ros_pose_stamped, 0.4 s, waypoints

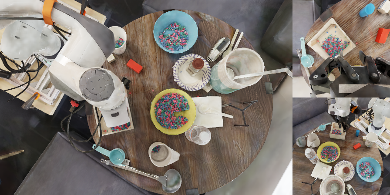R 437 -77 128, 1 1 -100, 2 100 1, 47. Camera 557 -102 919, -5 10 -99, 88 47 0
pose: {position: {x: 0.4373, y: -0.0770, z: 0.1279}, orientation: {x: 0.009, y: 1.000, z: 0.006, w: 0.006}}
gripper: {position: 0.0468}

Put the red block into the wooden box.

pose: {position: {x: 0.4240, y: 0.0396, z: 0.1629}, orientation: {x: 0.052, y: 0.999, z: -0.002, w: -0.002}}
gripper: {position: 0.0459}
